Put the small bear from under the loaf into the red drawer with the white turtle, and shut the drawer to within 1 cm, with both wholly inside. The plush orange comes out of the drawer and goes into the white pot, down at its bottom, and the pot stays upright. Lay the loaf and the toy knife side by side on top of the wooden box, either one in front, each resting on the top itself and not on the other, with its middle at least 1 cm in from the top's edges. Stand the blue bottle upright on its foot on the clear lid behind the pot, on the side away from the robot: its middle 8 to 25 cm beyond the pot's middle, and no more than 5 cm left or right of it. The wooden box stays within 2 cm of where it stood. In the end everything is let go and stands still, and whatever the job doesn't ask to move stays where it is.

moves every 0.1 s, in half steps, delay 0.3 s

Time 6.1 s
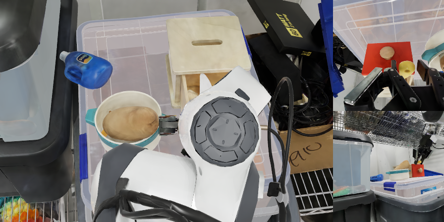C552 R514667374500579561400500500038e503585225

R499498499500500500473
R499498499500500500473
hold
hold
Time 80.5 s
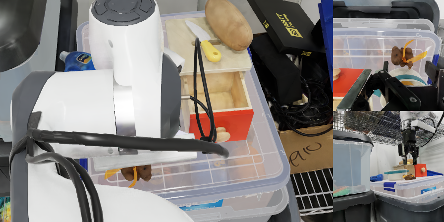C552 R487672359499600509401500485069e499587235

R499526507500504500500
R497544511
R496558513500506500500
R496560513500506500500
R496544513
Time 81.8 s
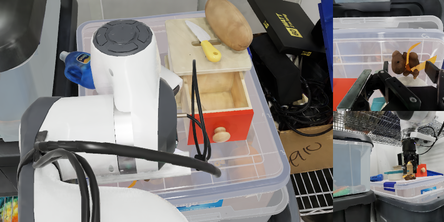C552 R486684361500599511401501488069e498588239

R496514507
R497508506
R497506506
R497504506
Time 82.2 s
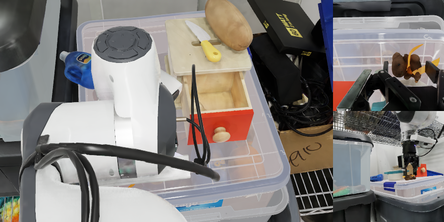C552 R487686361500599511401501488069e497588240

R497504506499502501474
R496504504499502501474
R497504506499502501476
R497502506499500501486
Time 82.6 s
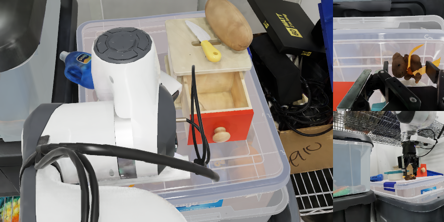C552 R487687362500599511401501488067e497588240

R497500506499500501495
R497498506
R497498503
hold
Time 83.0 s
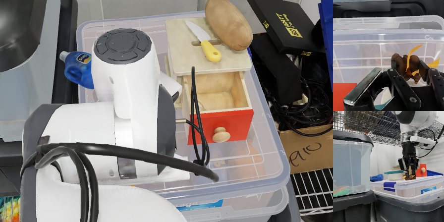C552 R486687362500599510401501489044e497588240

hold
hold
hold
R503498497
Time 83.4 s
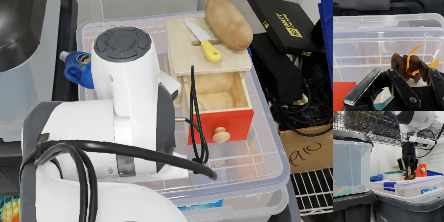C552 R486687362499599510401501489044e497588241

R503498497
R501498496
hold
hold
hold
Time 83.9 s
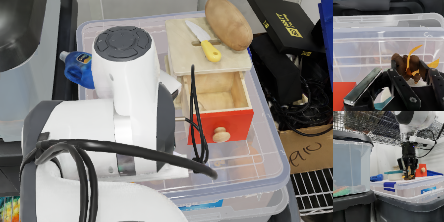C552 R486687362499599510401501489044e497589241

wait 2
R513454490501508501500
R524410479501518501500
R550374484503530503500
R572356490504538504500
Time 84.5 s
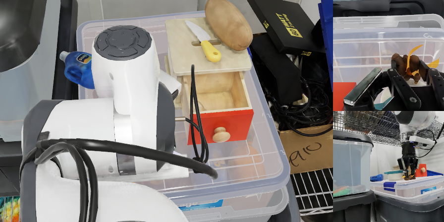C552 R486687362499600509401501489044e497588241

R598366507508542503500
R613384523511542500500
R607426537514538500500
R598460547514532497500
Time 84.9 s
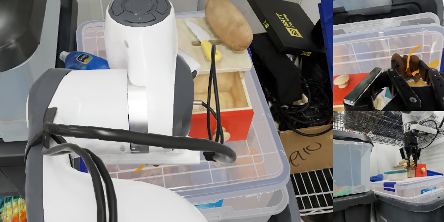C552 R493671362498599510400498501044e499587237

R588484551516528496500
R562496548514522494500
R561500558517520494500
R565500565520520494500
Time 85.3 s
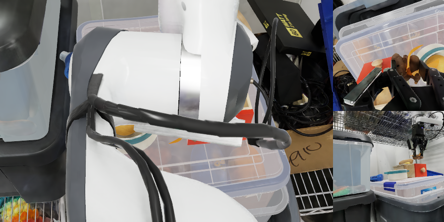C552 R509658365499599517401497517044e502586234

R578498572524522493500
R565500559520518494500
R545508571523514497500
R524516586525512500500
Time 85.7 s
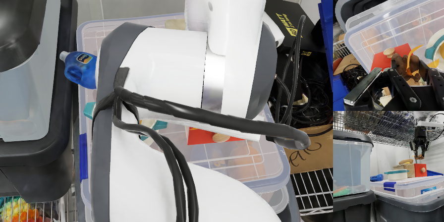C552 R518657372502597524403496524044e503587237

R513522603530510501500
R508520582523508500500
R508540559504506499500
R504550541490504496500
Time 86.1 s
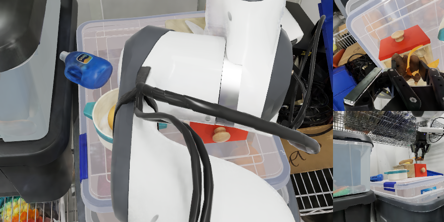C552 R525658381504594534404494529044e503588241

R503542531489504497500
R503544523482504496500
R503540517479504496500
R504536513479504496500
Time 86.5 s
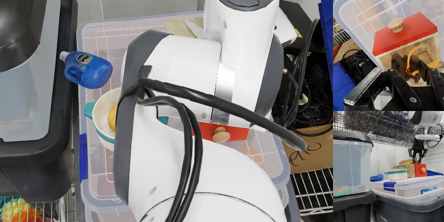C552 R525664388505593535405494530044e502591248

R506528514482504496500
R507524513484506496500
R507520513484504496500
R506518511486504494500
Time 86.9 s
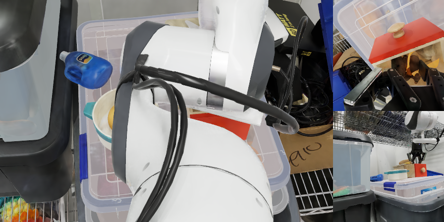C552 R525670389506597525405498530044e501595255

R506518511486504494500
R506518511486504494500
R507516510486504494500
R508510511492504494500
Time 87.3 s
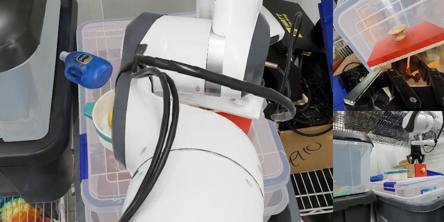C552 R525674389506598516405501530044e501598260

R507506513496504493500
R507502510499504496500
R504498507500504494500
R504496504500504494500
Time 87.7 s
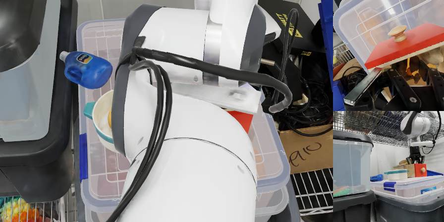C552 R525677389507599510405504530044e501601264

R504496504500504494500
R506498503500504494500
R504500501
hold
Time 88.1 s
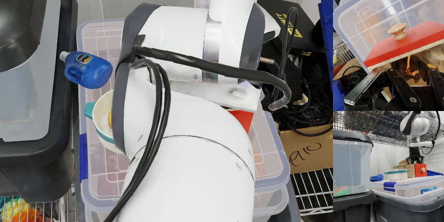C552 R525677390507599509405504530044e501602266

hold
hold
hold
hold
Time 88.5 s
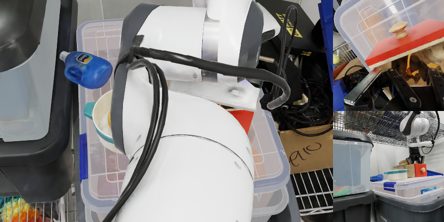C552 R526677390509599509405506532044e501602266

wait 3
R500494500499500499505
R500490500496500499505
R499486499494500497511
R497486500494500497506
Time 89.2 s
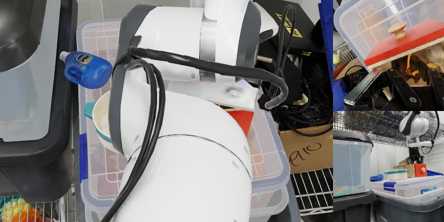C552 R525677391510599509405507532044e501602266

R496474501510496501505
R494464503527494504500
R494452500540488509500
R490446484544482513500
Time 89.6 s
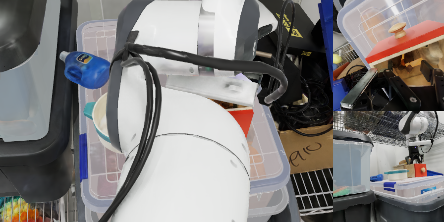C552 R525674390511599508405508531055e500602266

R484444465542474517500
R482446453541466518500
R486458426534460514500
R490468405530456507500
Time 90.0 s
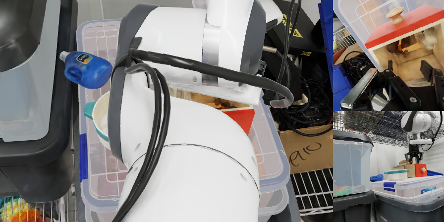C552 R526668395509596525404502528055e501598260

R493482385520456500500
R493494377514460494500
R492500381510464493500
R490502405508472494500
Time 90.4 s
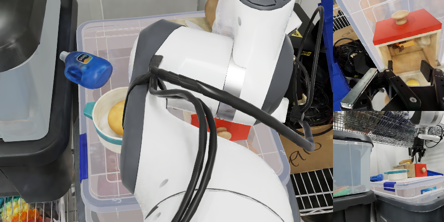C552 R526661389500592540401495510055e503590246

R492518435508480497500
R493532459508486497500
R496542476508490497500
R496542484507492499500
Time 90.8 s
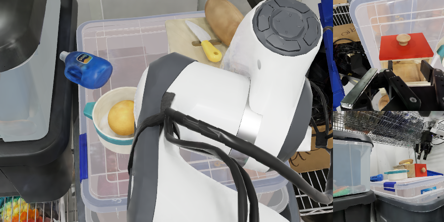C552 R526660375496591542400498495055e505586233

R497534489508494500500
R497526492507494501500
R499522493507494501500
R497520494507494501500
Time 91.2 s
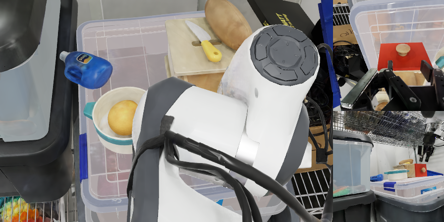C552 R525665372496590543400500491055e505586230

R499522496507496501500
R499520496507496501500
R500514497507496501500
R499510499507496501500
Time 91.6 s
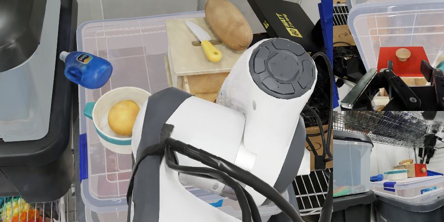C552 R525668372496590544401500490055e505586230

R499506499507498501500
R500504500506498503500
R499504499506498503500
hold
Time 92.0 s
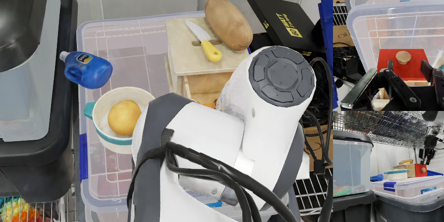C552 R525670371496590544401501489055e505586230

R501502496
R501498496
R500496497
R500494497
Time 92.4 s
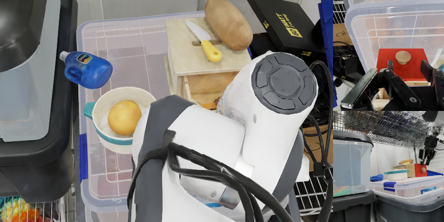C552 R525671372495589546401500488055e505586230

R499496496
R499496496
R499498496
hold
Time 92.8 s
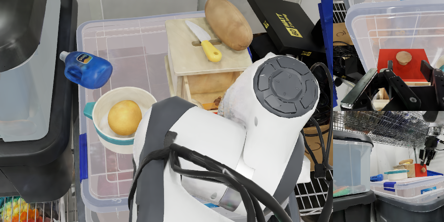C552 R525671372495588546401500488055e505586230

hold
hold
hold
hold
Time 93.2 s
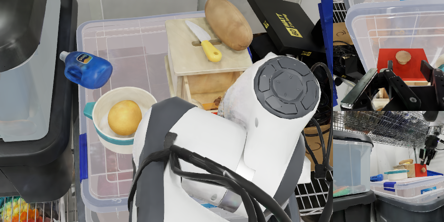C552 R525670371494588547401500488055e505585230

R499504527
R499510552
R494510582
R494510607
R491510619
R493510615
R493510600
R494508588
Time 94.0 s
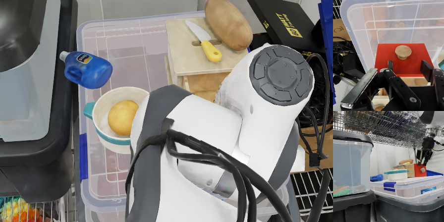C552 R524670378494588547401500488055e504587235

R494504574
R496504564
R496502555
R496504549
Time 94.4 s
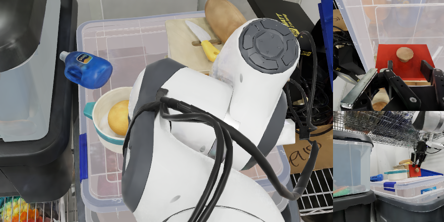C552 R523671389494588548401500488055e503590245

R496504544
R496504541
R494504540
R496504538
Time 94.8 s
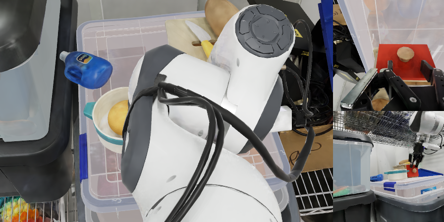C552 R522671395494588547401501487055e503592250

R496504533
R496504527
R497504523
R497504520
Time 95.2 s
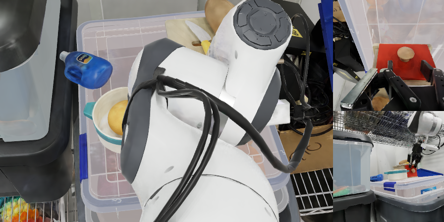C552 R522671398494588547401501487055e503594253

R497504517
R499504513
R500504506
hold
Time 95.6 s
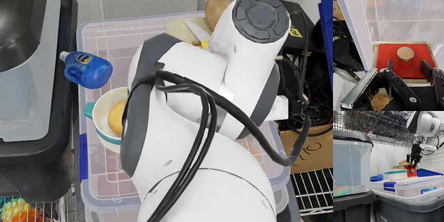C552 R522671400494588547401500487055e503595255

hold
hold
hold
hold
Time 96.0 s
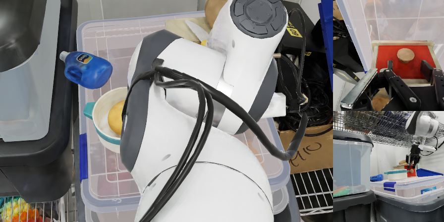C552 R522672401494589546401500488055e502595256

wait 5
R490488470501496499500
R483480443
R476474422500494497500
R448476425501486496500
R422482439501478496500
R405490453501474493500
R401496466503470492500
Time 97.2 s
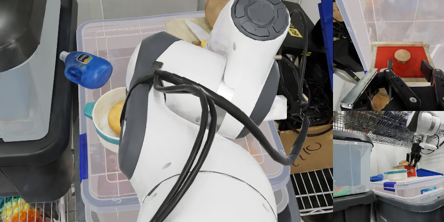C552 R520669397493588546401499487055e502593252

R402500473501470490500
R408500479504470490500
R410498486503468489500
R409498491503466489500
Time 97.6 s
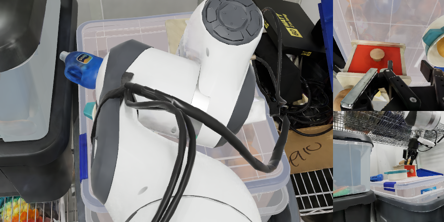C552 R506666392489588546403500477055e501590246

R415498497503466489500
R418500511503460489500
R419500527501456487500
R441502528500464489500
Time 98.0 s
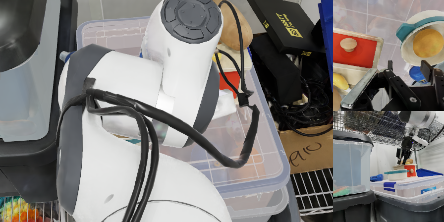C552 R492665391485588545407503463055e499590245

R443506545499462490500
R441512557499456490500
R433512569499450490500
R426514579499448490500
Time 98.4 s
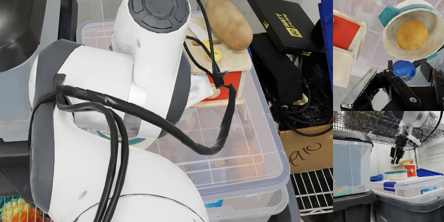C552 R480664392481588543415508447055e497591248

R435518585497448492511
R445520583496452493511
R459522578496460496509
R472522571496466496523
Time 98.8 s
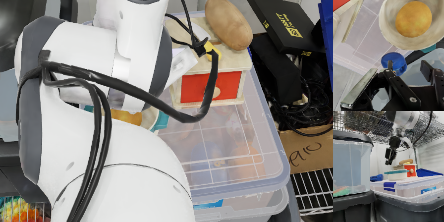C552 R471664399477590537430511430055e495596256

R480520562497472497523
R483518554499476499521
R486516545499480499512
R487514538499482499500
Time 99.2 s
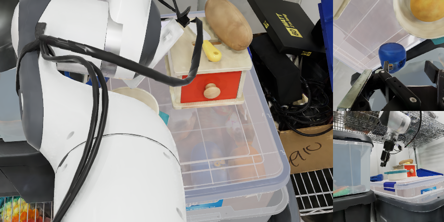C552 R466667408475592531444512418072e494604268

R487514533499482499500
R489514531499484499500
R490514530499484499500
R491514525499486499500
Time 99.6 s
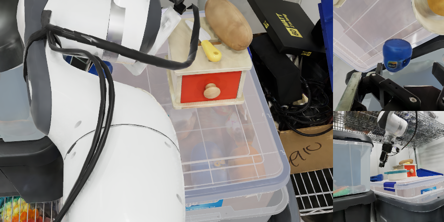C552 R465668412473592528449511414089e494611275

R491512520499488499500
R493512516500492497500
R494510511501492499500
R496510507501494499500
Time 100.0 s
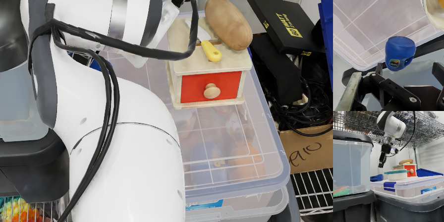C552 R464669415472593525454510412089e494617279

R496508504500494497500
R494508503500494497500
R496508501
R497508503
